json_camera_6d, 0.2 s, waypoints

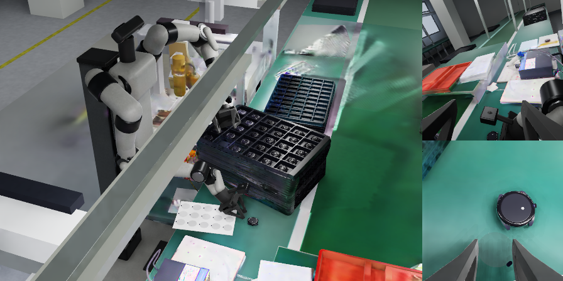R 123 284 1901, 69 69 23, -27 54 -80, 32. L 57 -48 1873, 0 57 -82, -94 28 20, 59. Camera 1327, 0 -83 -56
{"right": {"position": [0.123, 0.284, 1.901], "rotation": [0.673, -0.484, -0.560, -0.273, 0.541, -0.796], "gripper": 0.032}, "left": {"position": [0.057, -0.048, 1.873], "rotation": [-0.346, -0.773, -0.531, -0.938, 0.285, 0.197], "gripper": 0.059}}

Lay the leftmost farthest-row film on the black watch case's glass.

{"right": {"position": [0.124, 0.285, 1.901], "rotation": [0.673, -0.487, -0.557, -0.270, 0.540, -0.797], "gripper": 0.044}, "left": {"position": [0.057, -0.048, 1.873], "rotation": [-0.346, -0.773, -0.532, -0.938, 0.285, 0.196], "gripper": 0.060}}
